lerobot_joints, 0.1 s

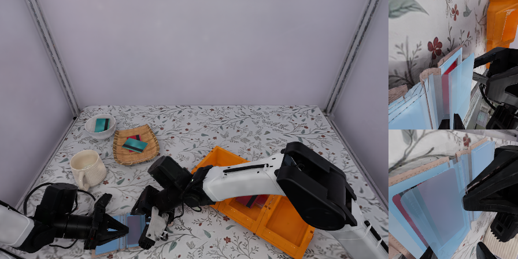R joints 65 135 96 -6 -19 -106, 201 169 39, 0 74 -67, 1 67 74, 39. L joints -19 79 3 30 50 -54, 158 209 28, 17 -87 -47, 13 -45 88, 3. Camera -165 -3 668, 76 3 -65, 3 -100 -2
{"right_j1.pos": 65.4, "right_j2.pos": 134.9, "right_j3.pos": 95.9, "right_j4.pos": -5.6, "right_j5.pos": -18.7, "right_j6.pos": -105.7, "right_grip.pos": 44, "left_j1.pos": -19.1, "left_j2.pos": 79.1, "left_j3.pos": 2.7, "left_j4.pos": 30.0, "left_j5.pos": 49.7, "left_j6.pos": -54.1, "left_grip.pos": 3}

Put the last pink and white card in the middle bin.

{"right_j1.pos": 65.4, "right_j2.pos": 135.0, "right_j3.pos": 95.9, "right_j4.pos": -5.6, "right_j5.pos": -18.7, "right_j6.pos": -105.6, "right_grip.pos": 45, "left_j1.pos": -19.1, "left_j2.pos": 79.1, "left_j3.pos": 2.7, "left_j4.pos": 30.0, "left_j5.pos": 49.7, "left_j6.pos": -54.1, "left_grip.pos": 18}
